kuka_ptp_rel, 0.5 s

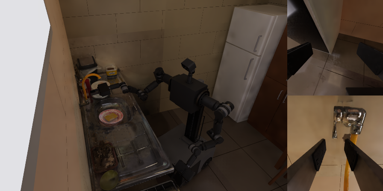R joints 158 -86 74 62 -21 -52 31, 806 -511 215, 96 -27 -10, 27 96 -1, 35. L joints -78 -90 106 -101 20 45 -23, 563 396 -286, 73 0 -68, 0 -100 0, 86. Torso joints 503. Base. Head -12 30. Camera 1312 925 1175, -50 -65 -56, -79 61 0

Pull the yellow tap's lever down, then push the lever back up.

R: GRIP(32.4)
SET_base({forward 3.4, left -0.1, turn_left 0.00})
